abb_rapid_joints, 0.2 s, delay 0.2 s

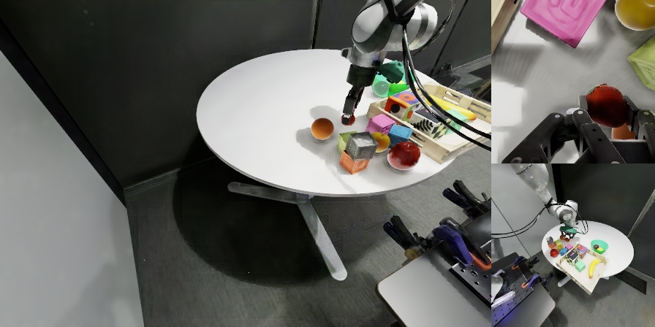R joints -15 39 11 -108 3 140 -39, 602 -8 55, -10 17 -98, -51 84 19, 42. Camera 151 536 529, 65 -25 -71, -43 -90 -8
MoveAbsJ [-14.6,38.6,11.5,-108.4,3.3,140.0,-39.2], vmax, fine, tool0;
g_MoveTo 41.6;

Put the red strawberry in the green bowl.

MoveAbsJ [-18.7,35.7,9.4,-104.7,2.0,134.1,-43.3], vmax, fine, tool0;
g_MoveTo 2.0;
